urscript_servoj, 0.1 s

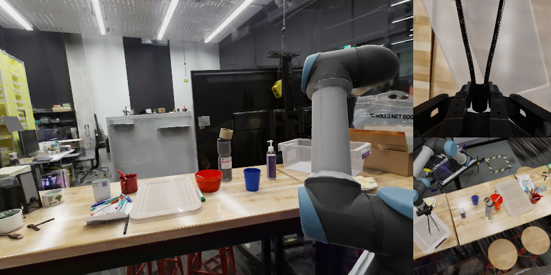R joints -248 -56 61 -96 -89 -48, 402 -625 205, 2 -1 -100, -34 -94 0, 21. Camera -25 535 382, 76 -63 -13, -64 -76 -6
servoj([-4.3280, -0.9845, 1.0728, -1.6766, -1.5557, -0.8341])
rq_move(192)

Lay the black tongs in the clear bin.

servoj([-4.3469, -0.8680, 1.0382, -1.7450, -1.5667, -0.7181])
rq_move(254)
